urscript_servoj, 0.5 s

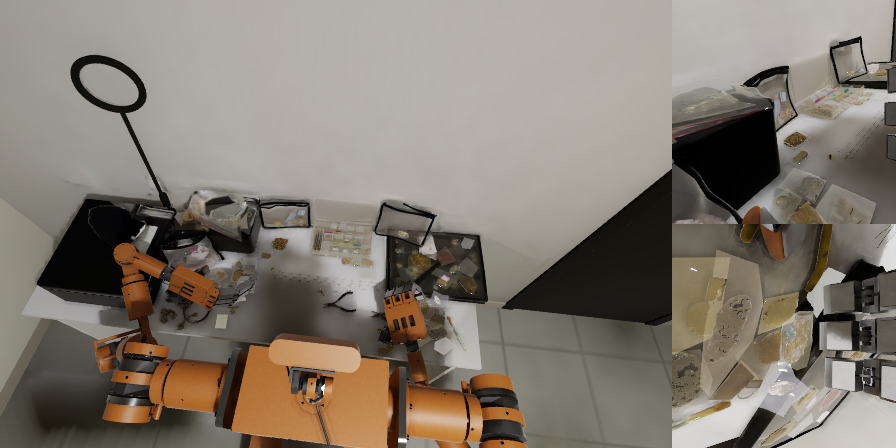R joints 78 -68 -124 -104 -122 26 99, 368 -267 28, 19 -36 -91, -77 52 -36, 51, tips -134 -51 132, -151 -109 132, -127 -136 130, -105 -163 117. L joints -97 -54 -118 86 -106 -135 -21, 413 424 151, 94 1 -34, 12 -94 33, 121, tips -132 38 143, -217 178 107, -192 209 104, -161 233 93. Camera -89 -36 1356, 53 4 -85, 10 -99 2
servoj([1.3646, -1.1783, -2.1677, -1.8172, -2.1307, 0.4566, 1.7324]) # right
rq_move(142) # right
set_thumb([-0.134, -0.051, 0.132]) # right
set_index([-0.151, -0.109, 0.132]) # right
set_middle([-0.127, -0.136, 0.130]) # right
set_ring([-0.105, -0.163, 0.117]) # right
servoj([-1.7012, -0.9481, -2.0641, 1.4945, -1.8474, -2.3510, -0.3744]) # left
rq_move(0) # left
set_thumb([-0.132, 0.038, 0.143]) # left
set_index([-0.217, 0.178, 0.107]) # left
set_middle([-0.192, 0.209, 0.104]) # left
set_ring([-0.161, 0.233, 0.093]) # left

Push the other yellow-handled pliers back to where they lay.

servoj([1.3346, -1.2253, -2.1788, -1.8262, -2.1436, 0.4478, 1.6910]) # right
rq_move(143) # right
set_thumb([-0.132, -0.052, 0.133]) # right
set_index([-0.150, -0.108, 0.132]) # right
set_middle([-0.126, -0.136, 0.130]) # right
servoj([-1.7056, -0.9515, -2.0609, 1.4978, -1.8471, -2.3488, -0.3806]) # left
set_index([-0.216, 0.178, 0.107]) # left
set_middle([-0.192, 0.209, 0.105]) # left
set_ring([-0.160, 0.232, 0.094]) # left
